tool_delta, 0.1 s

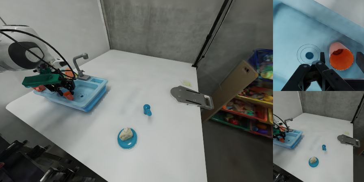R -429 392 387, 0 100 -1, -98 -1 -19, 59. Camera 483, 0 69 73, 100 -1 0

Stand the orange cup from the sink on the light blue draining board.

R499501503500500500499
